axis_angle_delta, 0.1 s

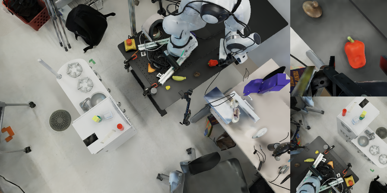R -183 236 626, 27 -19 -94, -63 -77 -2, 77. Camera 535 456 2027, -11 -18 -98, -85 53 -1

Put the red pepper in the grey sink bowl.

position: -1.1 0.1 -1.5; rotation: 0.19 0.82 -0.54 2.6; gripper: 7.7
